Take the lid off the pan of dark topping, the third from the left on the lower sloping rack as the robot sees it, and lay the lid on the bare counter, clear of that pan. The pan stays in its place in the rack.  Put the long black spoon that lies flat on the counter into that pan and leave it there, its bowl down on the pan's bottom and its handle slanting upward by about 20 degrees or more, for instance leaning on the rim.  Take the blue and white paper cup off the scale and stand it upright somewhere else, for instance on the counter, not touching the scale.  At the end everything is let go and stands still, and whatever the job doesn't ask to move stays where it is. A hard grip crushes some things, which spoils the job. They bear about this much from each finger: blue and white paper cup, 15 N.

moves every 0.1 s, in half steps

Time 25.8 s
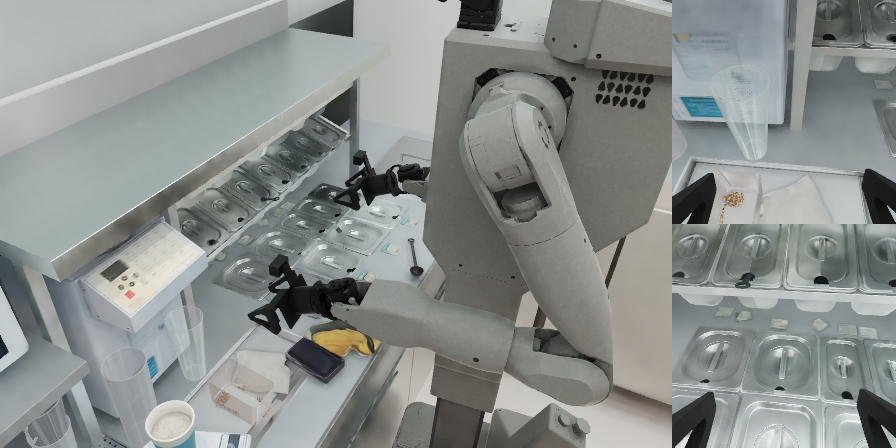C534 R505699592414538534537501593088e650686527 L460702480416539537540499592089e609686424

R482502492516494502500
R462500485531488507500
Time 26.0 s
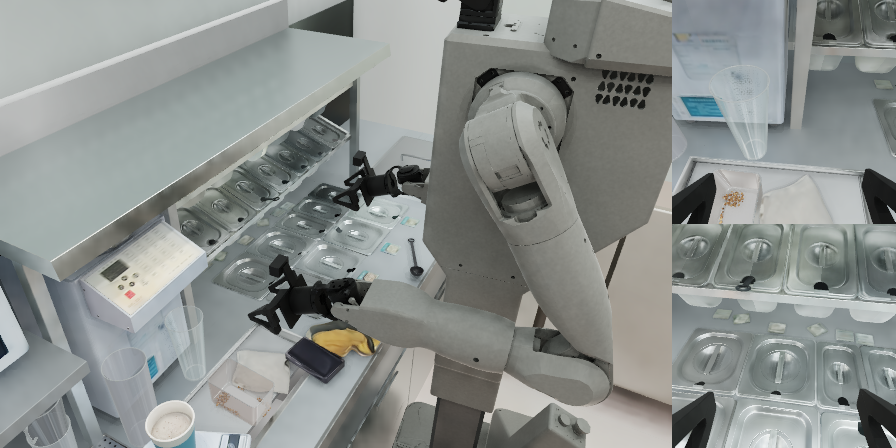C534 R503699591413535535535495594088e650686530 L460703480416539537540499592089e609686424

R434506470551478510489
R415502472570474513489
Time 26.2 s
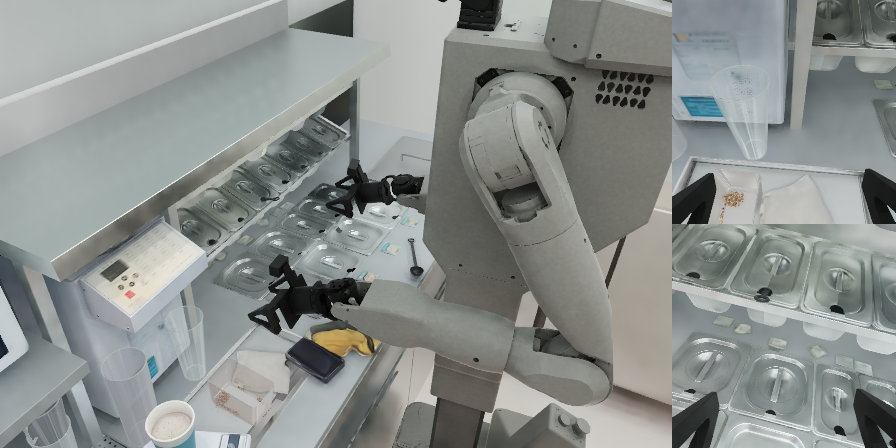C534 R497700587409524534528476593081e649688536 L460703480416539537540499592089e609686424

R403504468577472514485
R402504470578472516491
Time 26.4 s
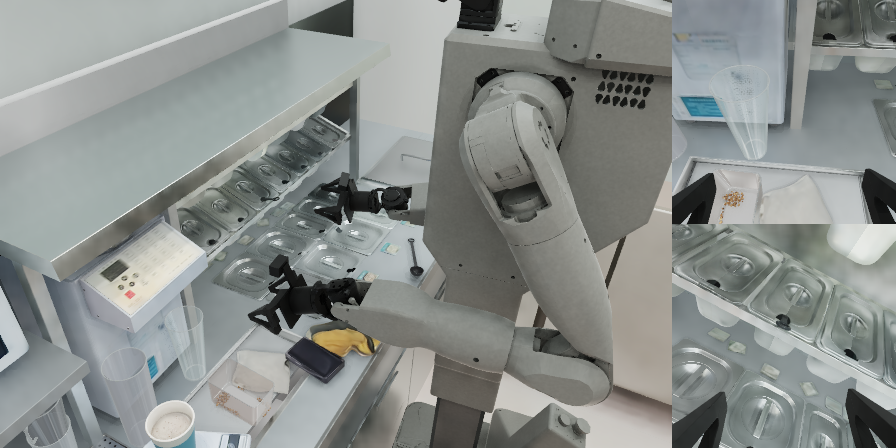C534 R487701583405511529521453585071e645689546 L460703480416539537540499592089e609686424

R399500469578470516486
R403498472574472513490
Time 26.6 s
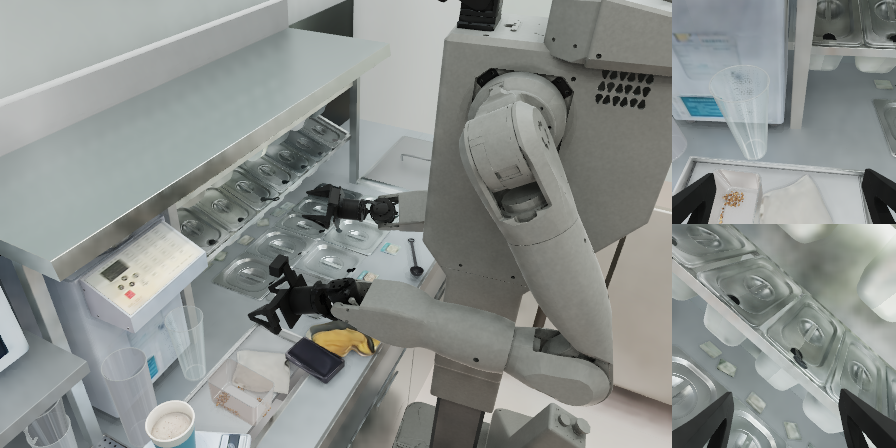C534 R478702579402499520515432572063e639691555 L460703480416539537540499592089e609686424

R435494489547484509494
R445490492548486500493
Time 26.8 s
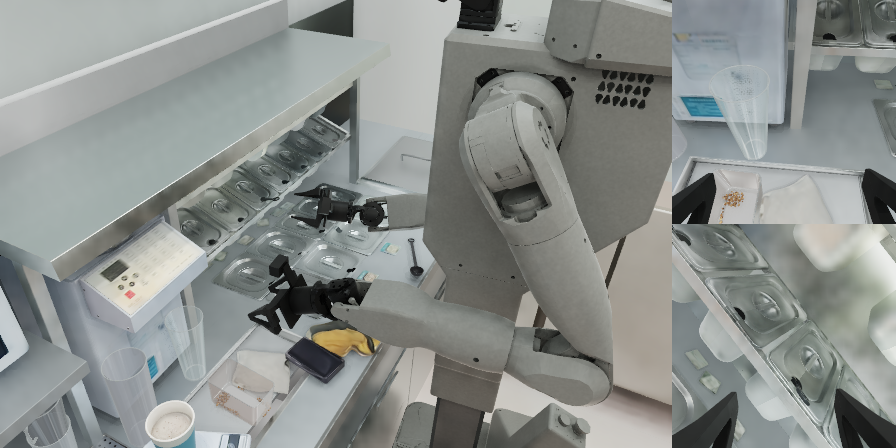C534 R472701579401494514513421559059e633692563 L460703480416539537540499592089e609686424

R444490484562482492493
R440498479574482475491
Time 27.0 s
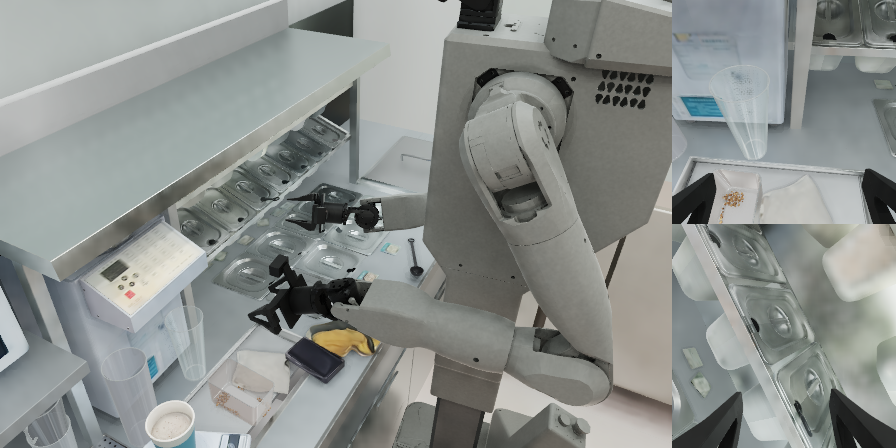C534 R468703575400496507507412546054e631692567 L460703480416539537540499592089e609686424

R444484501576490469494
R449474503578492469492
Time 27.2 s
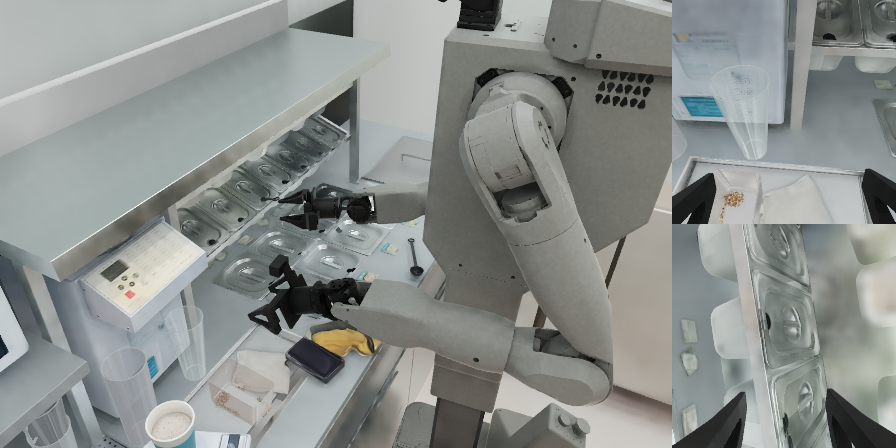C534 R462703575401510504490401513048e624689579 L460703480416539537540499592089e609686424

R450476494577490467494
R453476495573490468492
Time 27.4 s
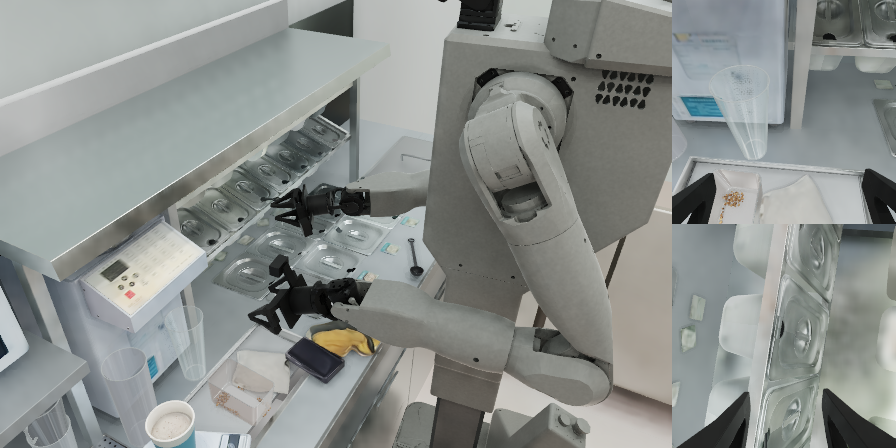C534 R458704573403523504477404487043e618687587 L460703480416539537540499592089e609686424

R454472499565492474495
R465472505543496485500
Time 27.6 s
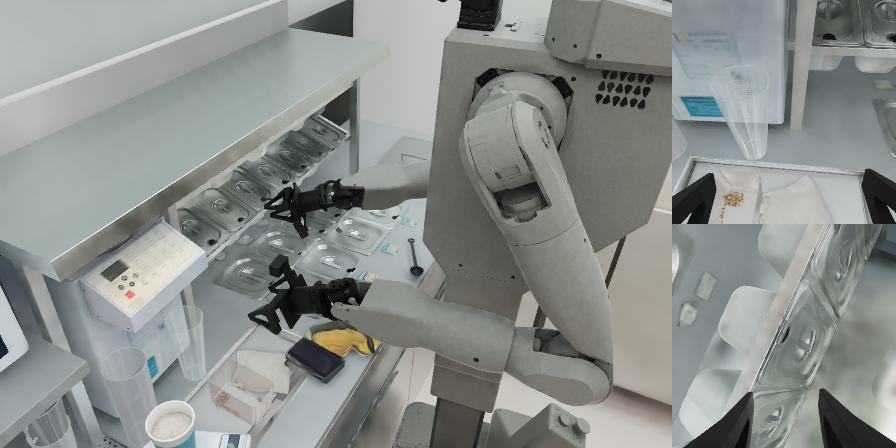C534 R454702573405531508469411466040e612684593 L460703480416539537540499592089e609686424

R467474503543496483495
R468486496552494475495
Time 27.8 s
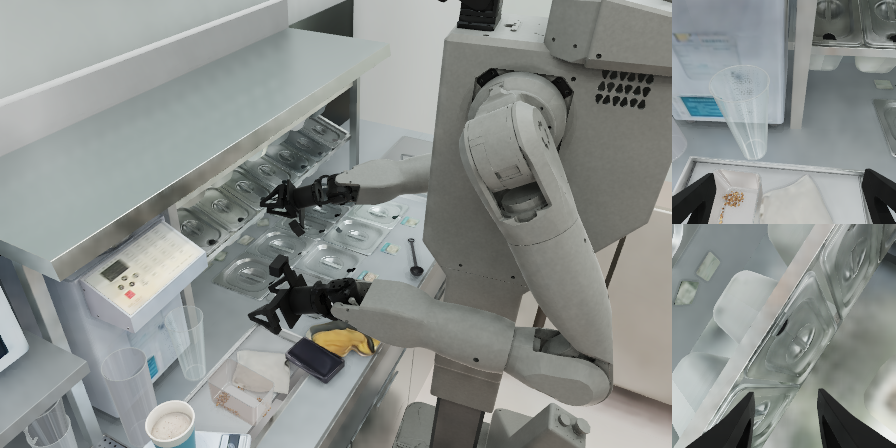C534 R453702573408537512462421453037e607683597 L460703480416539537540499592089e609686424

R473486487538492482500
R461470500542494485495
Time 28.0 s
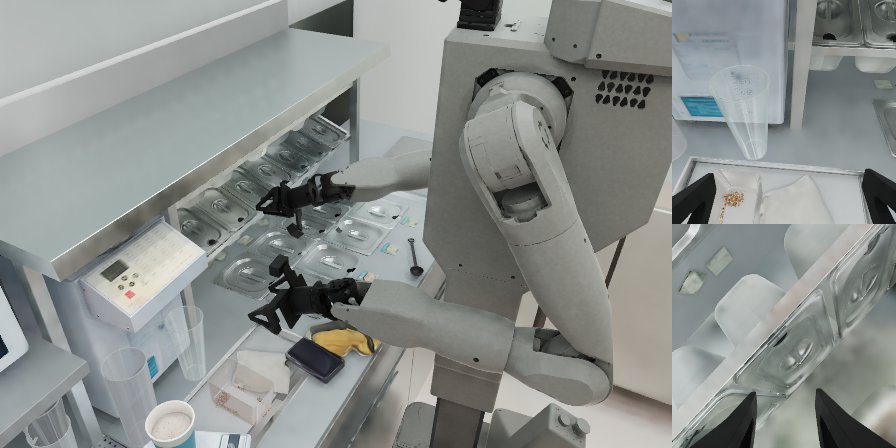C534 R450700572410541515458431441035e601681600 L460703480416539537540499592089e609686424

R463482500553494477495
R470488490540494482500
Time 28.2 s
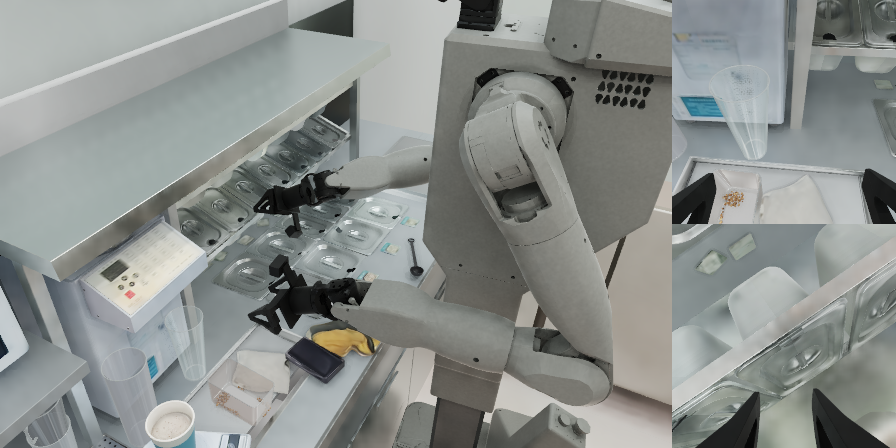C534 R448701572414547521454447429032e595679601 L460703480416539537540499592089e609686424

R461472494543494483494
R460480497560494474494
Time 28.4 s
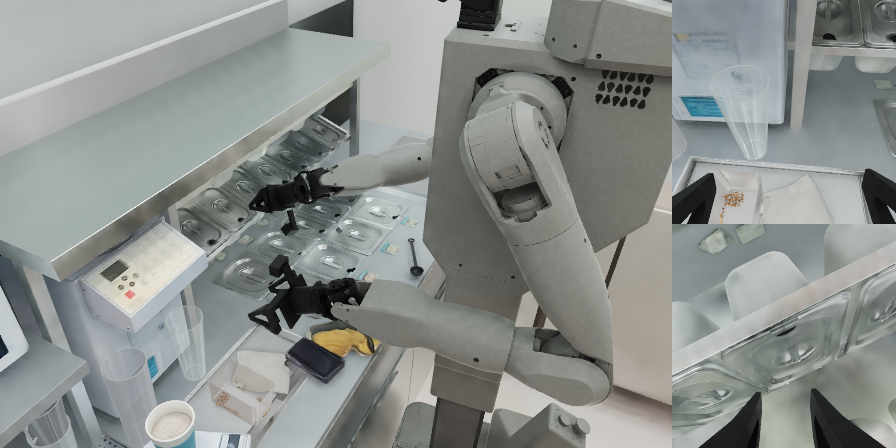C534 R446700573418549528451463421028e589678602 L460703480416539537540499592089e609686424

R445484496559490465492
R428468503549488467495
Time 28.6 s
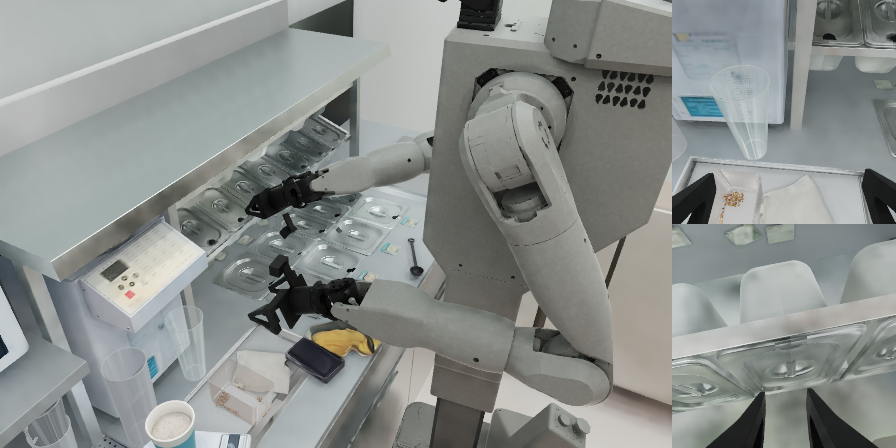C534 R441701572423554535451486414024e580675602 L460703480416539537540499592089e609686424

R428466518529492475495
R434472522512496482500
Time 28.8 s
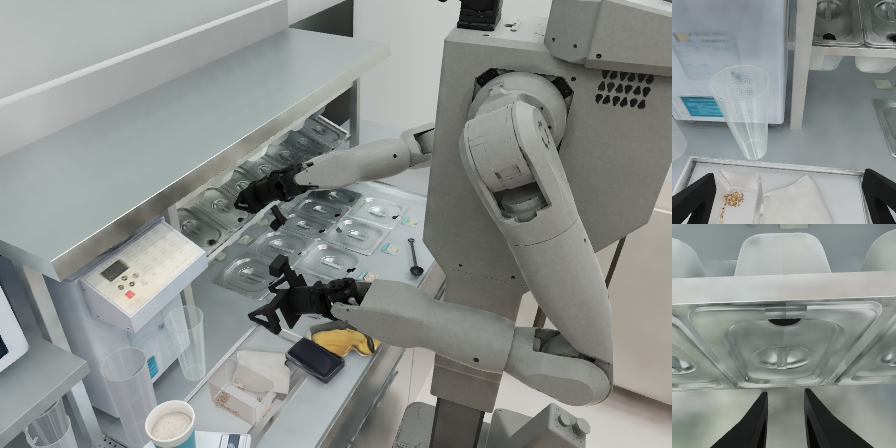C534 R434697574427556538453498412022e572673601 L460703480416539537540499592089e609686424

R464486512503498490500
R488496503
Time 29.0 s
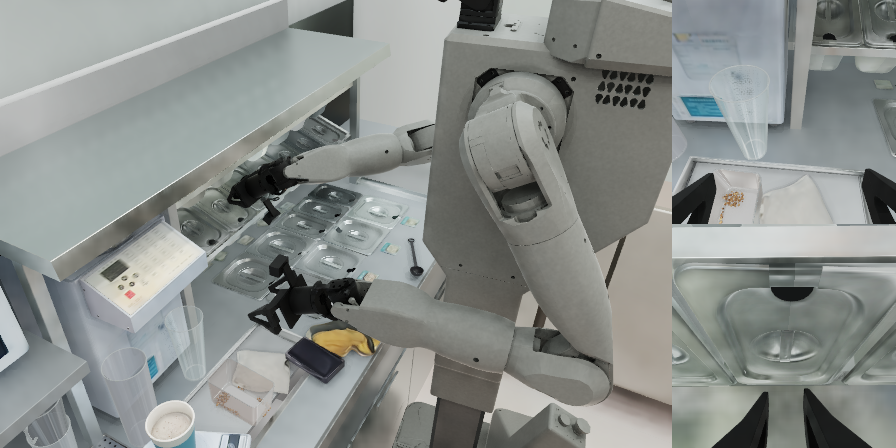C534 R431696577428558539452500412021e568671601 L460703480416539537540499592089e609686424

R501504493
R503504492
R501504493
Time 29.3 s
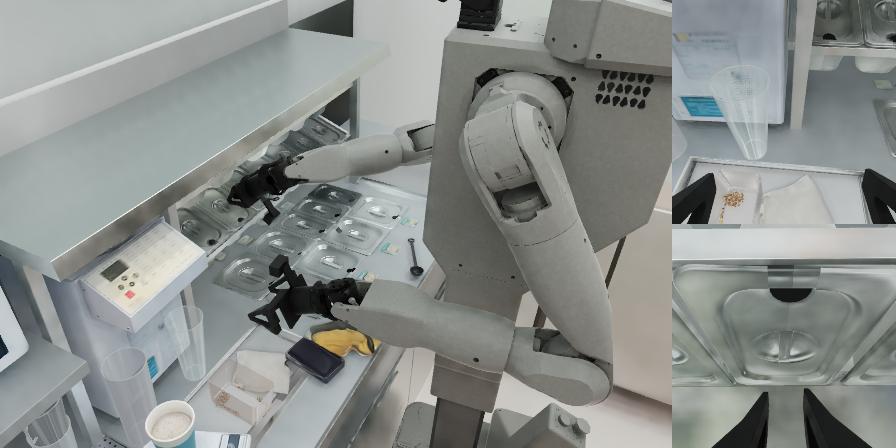C534 R431696576428558539453500412021e568671601 L460703480416539537540499592089e609686424

R502504495
R501502497
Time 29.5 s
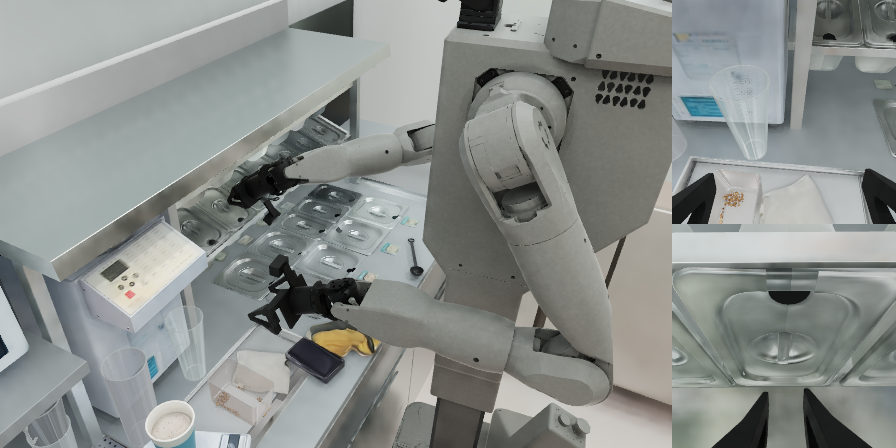C534 R431696576428558538453500412021e568671601 L460703480416539537540499592089e609686424

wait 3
R484518509500504500500
R468536517500510500500
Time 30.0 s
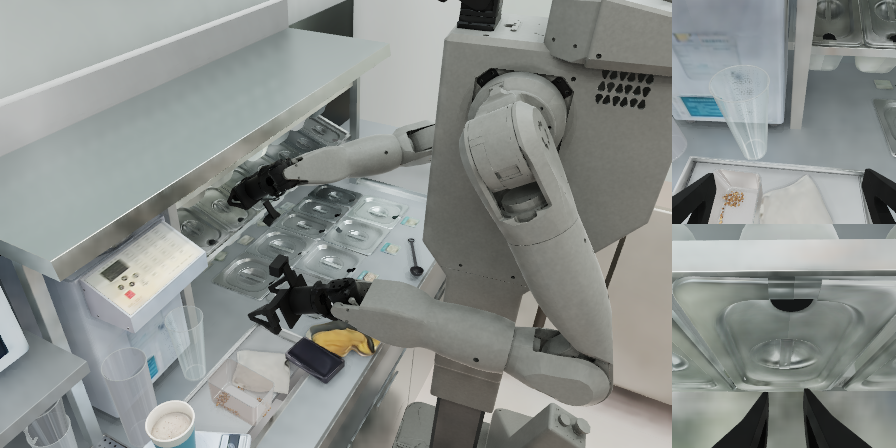C534 R430699577430559540451500413021e567672600 L460703480416539537540499592089e609686424

R464540519500508500500
R468526511500504500500
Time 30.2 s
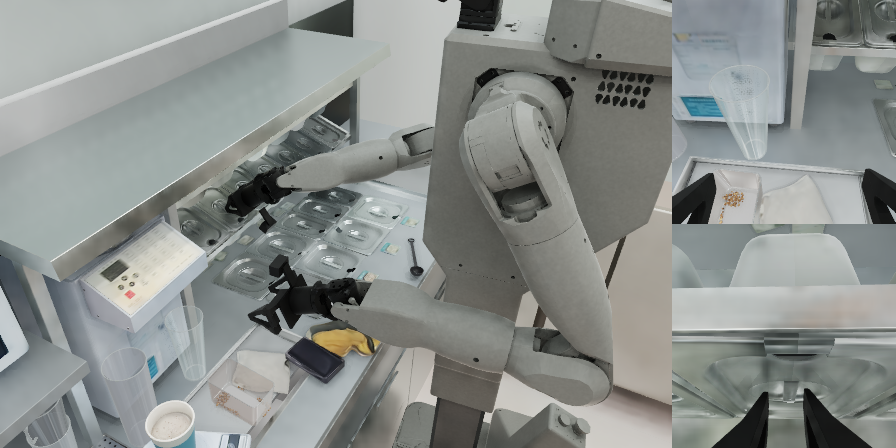C534 R428704578431560541449501414021e565672598 L460703480416539537540499592089e609686424

R471512514
R473516518
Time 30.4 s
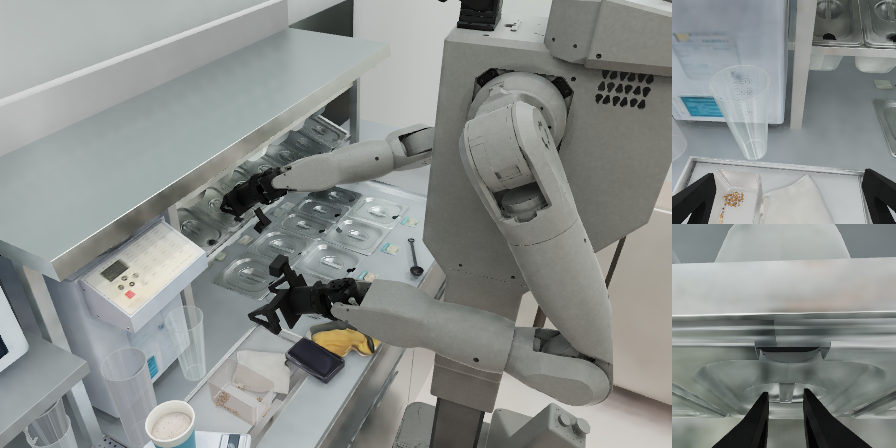C534 R424703579430558541449500414021e563672597 L460703480416539537540499592089e609686424

R484514513500502500479
R497514510502502499479
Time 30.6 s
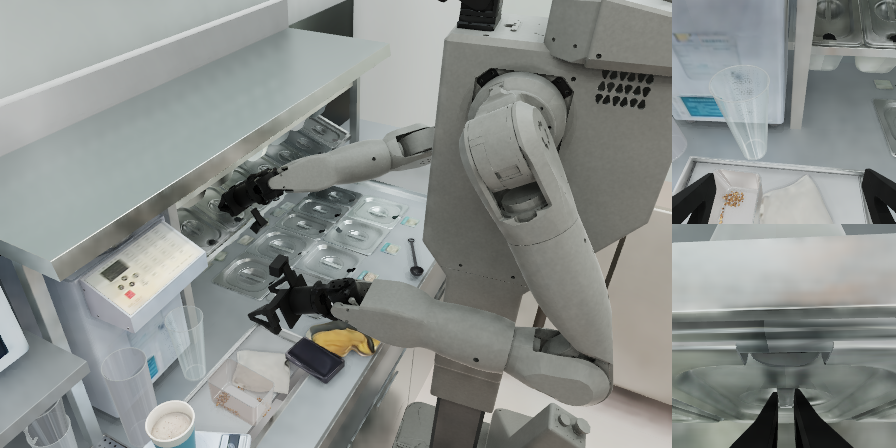C534 R422704579430558541449499414010e562672596 L460703480416539537540499592089e609686424

R503510507501502497491
R502510506501500497491
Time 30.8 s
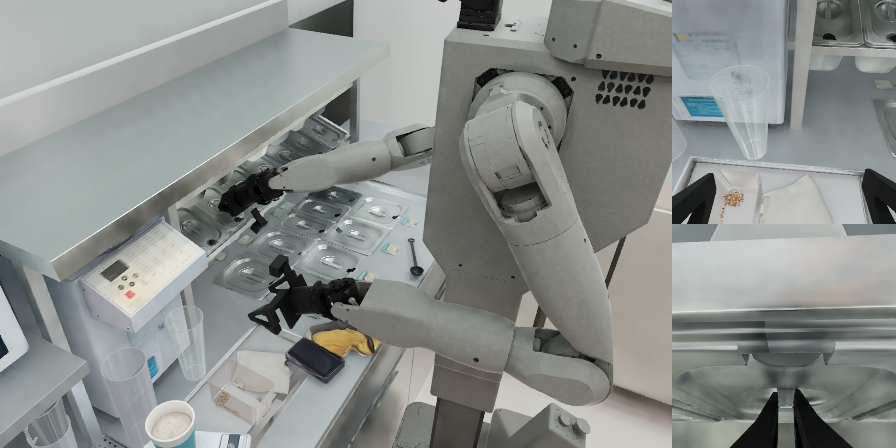C534 R422704579430558541449500414009e562672596 L460703480416539537540499592089e609686424

R502510506499500498491
R513496499
R524482495
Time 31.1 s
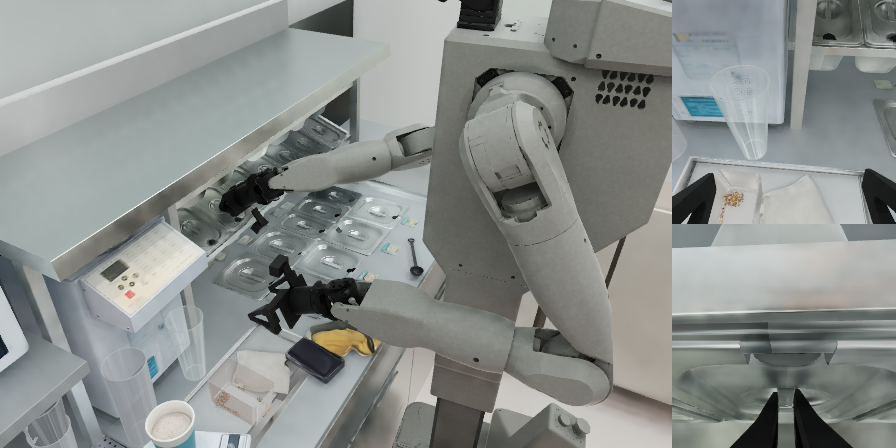C534 R424704579431559541449500414009e563672597 L460703480416539537540499592089e609686424

R532482489
R533482480
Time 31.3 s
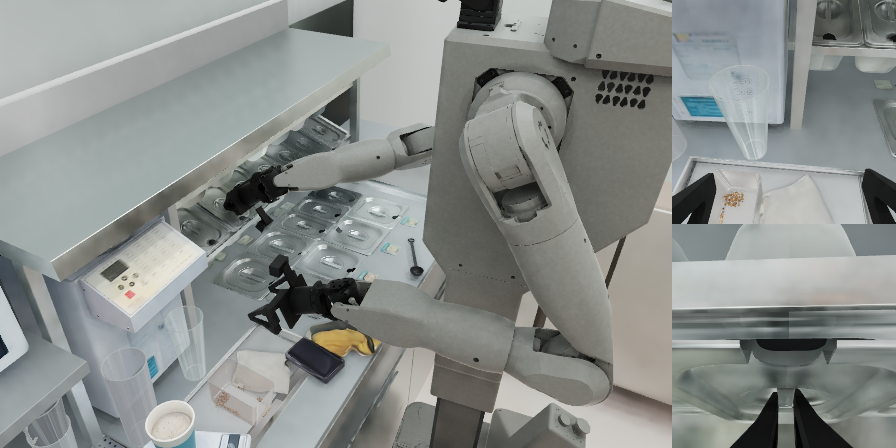C534 R427703578431559542448500414009e565672598 L460703480416539537540499592089e609686424

R519488484
R506490493
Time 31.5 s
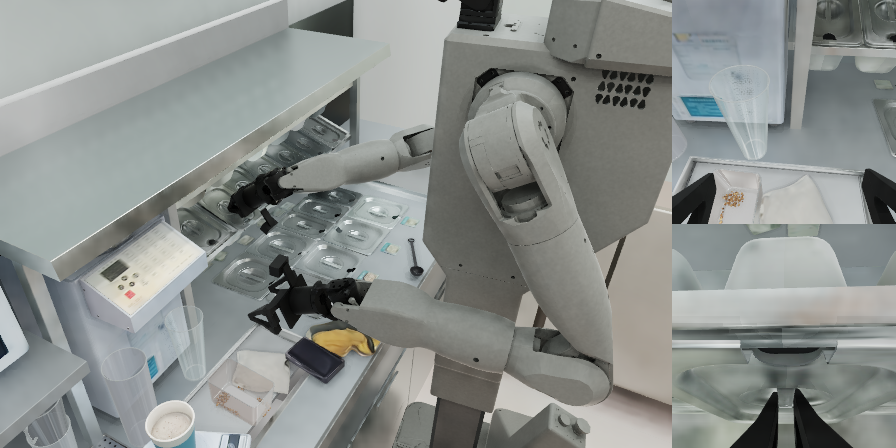C534 R430704576431560541449500414009e566673598 L460703480416539537540499592089e609686424

R498488501
R495486504
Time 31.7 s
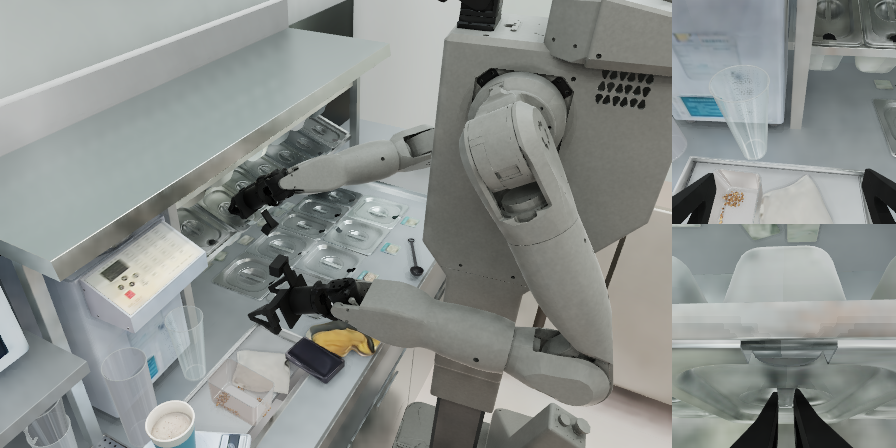C534 R430704576431560541449500414009e567673598 L460703480416539537540499592089e609686424

R493486505
R493484503
R494486502
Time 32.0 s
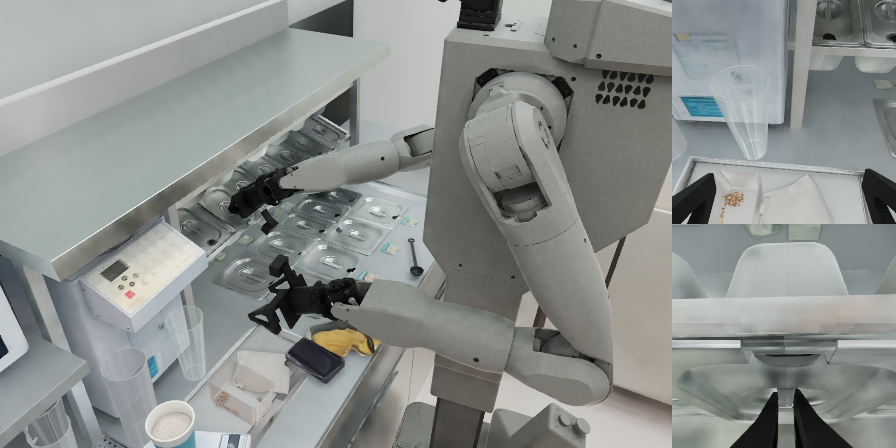C534 R430704576431560541449500414009e567673598 L460703480416539537540499592089e609686424

R496488500
R497494499
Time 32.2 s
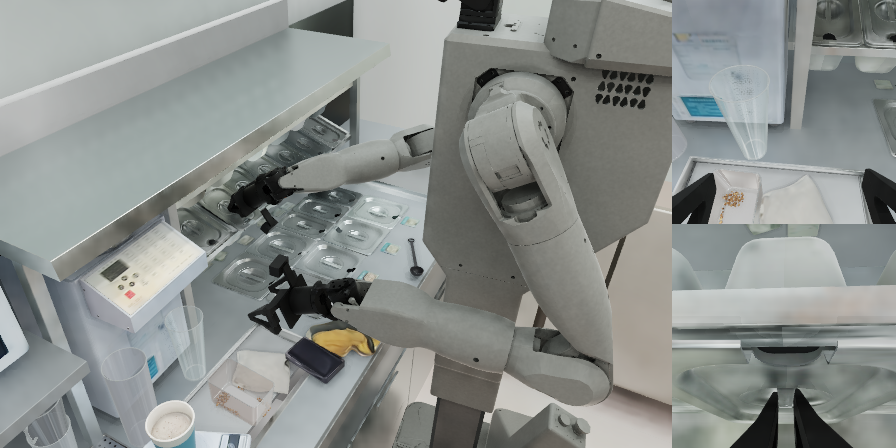C534 R429703576431560541449500414009e566673598 L460703480416539537540499592089e609686424

R498496501
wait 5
R523502487
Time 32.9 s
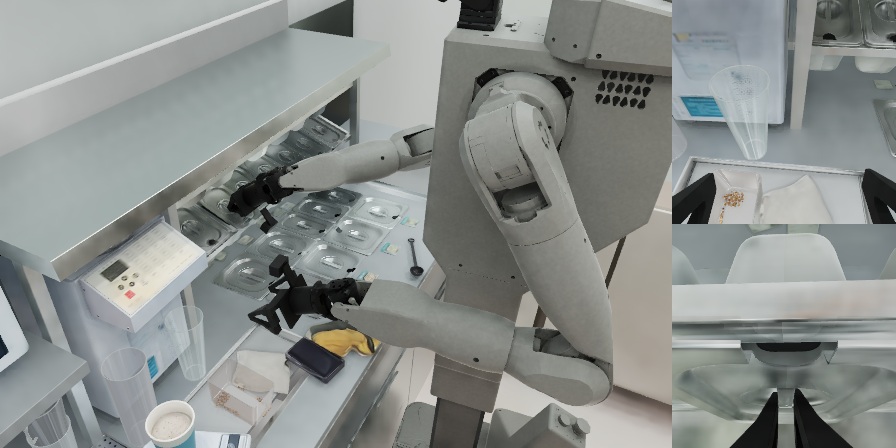C534 R430702576431559541449500414009e567673598 L460703480416539537540499592089e609686424

R545504473
R579510451
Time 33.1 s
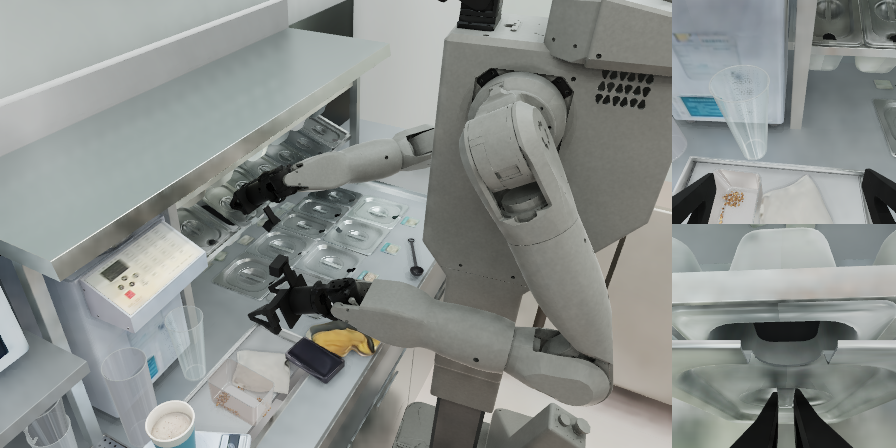C534 R433699574430558542449499414009e569674599 L460703480416539537540499592089e609686424

R607524440
R621530421
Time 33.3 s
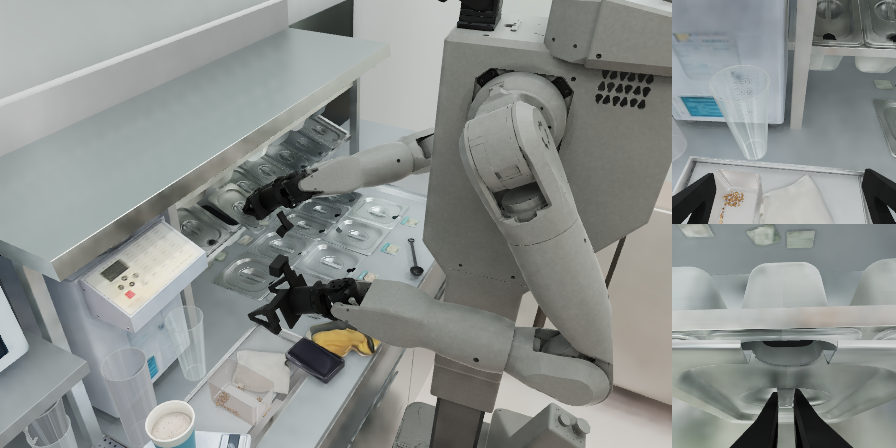C534 R444700568430558542448500414009e576676599 L460703480416539537540499592089e609686424

R620530413498498494491
R595542399491494484491
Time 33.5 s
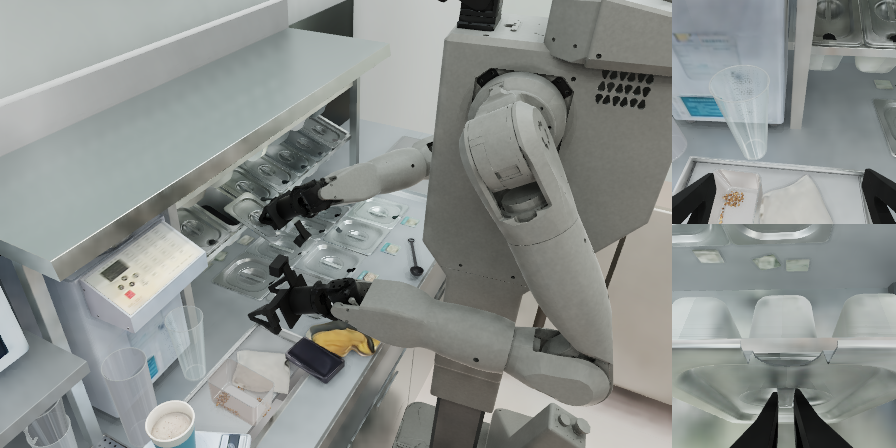C534 R455703559432560541449501414009e582679597 L460703480416539537540499592089e609686424

R573556387486488476491
R522588394483490474491
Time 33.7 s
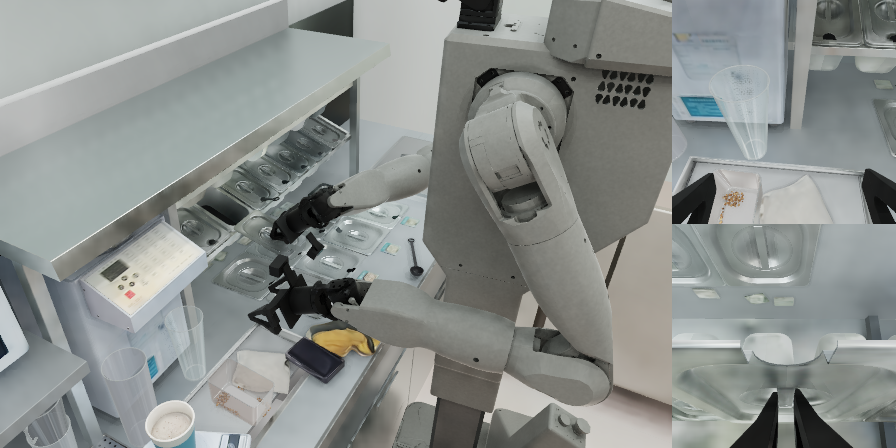C534 R461710549436568535452501412009e583682593 L460703480416539537540499592089e609686424

R486608411486496476491
R465626424487500473491
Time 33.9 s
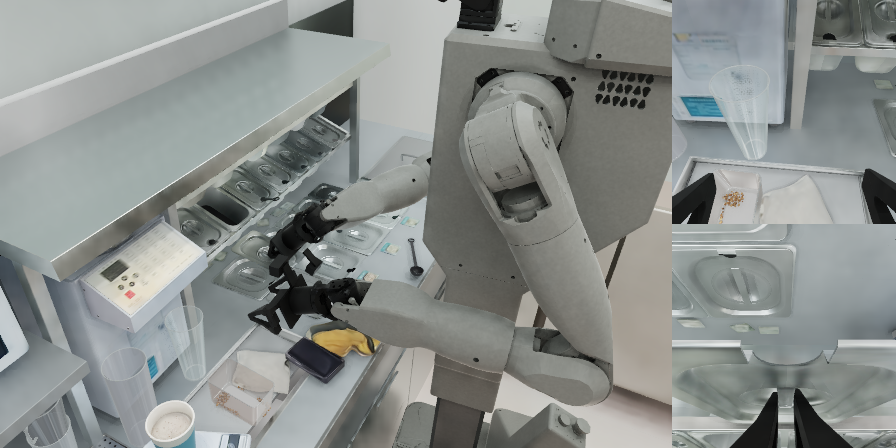C534 R458721542442574532453501412009e579684586 L460703480416539537540499592089e609686424

R461624425487500473491
R447612433487500477491
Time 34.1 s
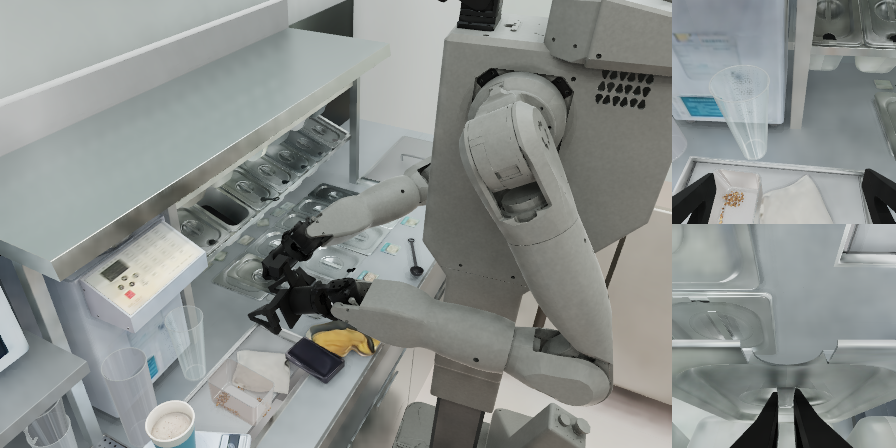C534 R455734536449581529452501412009e574686578 L460703480416539537540499592089e609686424

R438602443487500479491
R423578469493500488491
